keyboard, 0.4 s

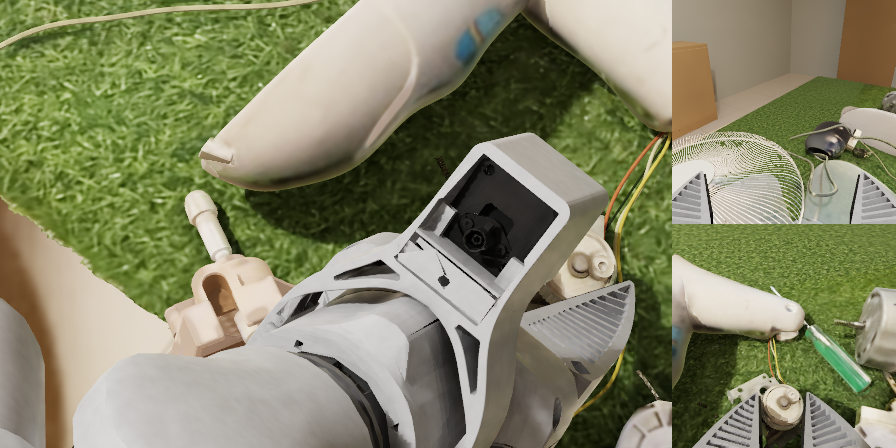R 91 750 257, 43 76 48, 75 -1 -66, 35. L -323 602 643, 94 34 1, 1 -1 -100, 119. Camera 796, -1 94 35, 100 1 0

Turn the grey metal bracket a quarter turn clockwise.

R> r9 x12
